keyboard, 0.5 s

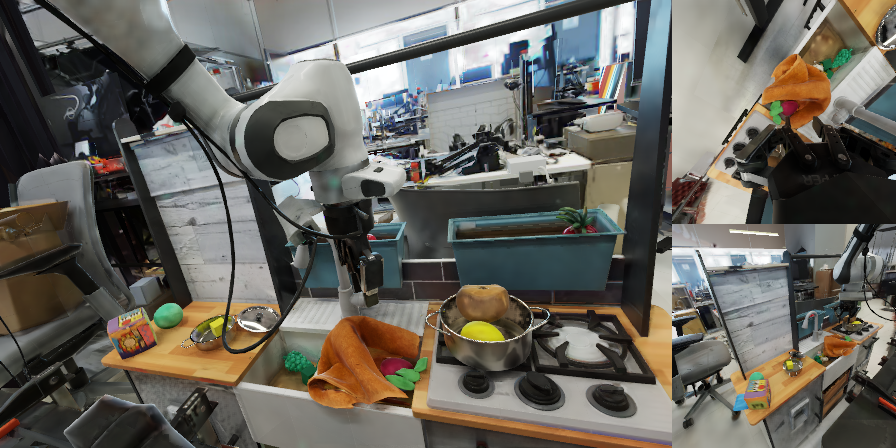R -9 281 473, 1 100 4, -32 -4 95, 46. Camera 537, -6 31 95, 98 20 0

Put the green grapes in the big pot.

> a51 f7 w23 i1 e20 j3
